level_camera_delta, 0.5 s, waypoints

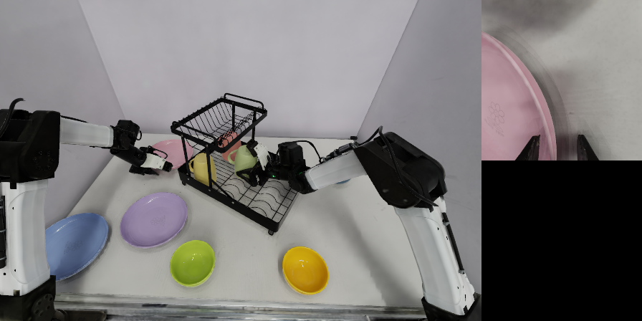R 25 510 554, -81 32 49, -52 2 -86, 81. L -319 569 598, 33 87 38, -24 46 -85, 34. Camera 591, 1 66 76, 100 -1 0

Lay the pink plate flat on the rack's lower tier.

R489508506500500499459 L500502503501500501466
